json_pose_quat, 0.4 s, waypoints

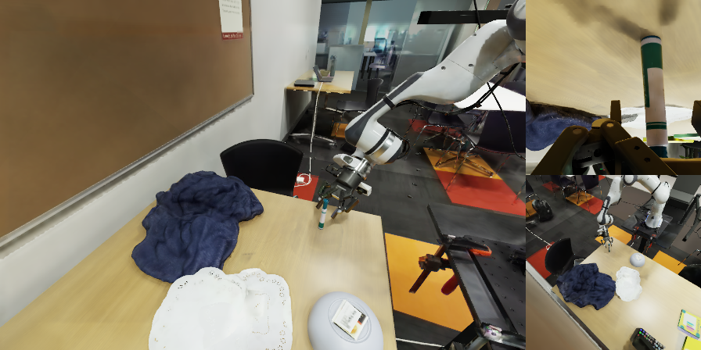R 489 -248 74, 43 66 -62, -84 54 0, 61. Camera 513 365 604, 27 -79 -55, -95 -32 -1
{"arm": {"position": [0.489, -0.248, 0.074], "rotation": [0.385, -0.431, 0.789, 0.210], "gripper": 0.061}}

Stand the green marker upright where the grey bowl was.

{"arm": {"position": [0.468, -0.281, 0.128], "rotation": [0.384, -0.432, 0.789, 0.211], "gripper": 0.060}}
